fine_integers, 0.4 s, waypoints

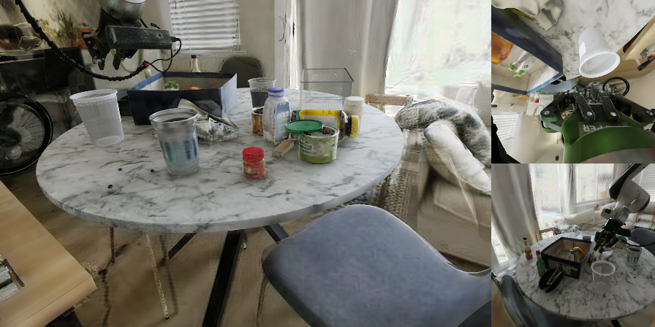R 452 97 205, 0 70 -72, -99 10 10, 36. Camera 88 -654 272, 69 57 -46, 62 -79 -6
45155,9662,20495,-16569,19084,7809,3583

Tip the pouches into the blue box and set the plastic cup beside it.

44860,9800,19833,-16648,19428,7608,3599
